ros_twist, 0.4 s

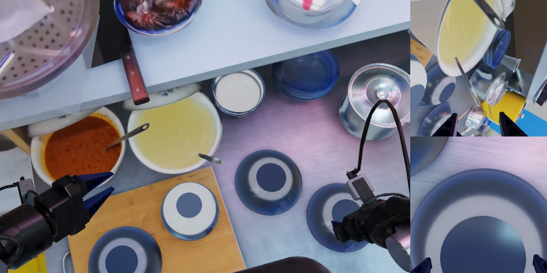R 238 -347 66, 42 8 -90, 20 -98 0, 84. L 400 152 249, 47 -73 -50, 53 -22 82, 36. Camera 124 31 1084, 36 -10 -93, -26 -96 0

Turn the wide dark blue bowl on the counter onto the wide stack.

right_twist: {linear: {x: 0.000, y: -0.001, z: -0.015}, angular: {x: 0.00, y: 0.00, z: 0.00}}
right_gripper: {position: 0.080}
left_twist: {linear: {x: 0.000, y: 0.000, z: 0.000}, angular: {x: 0.00, y: 0.00, z: 0.00}}
left_gripper: {position: 0.036}
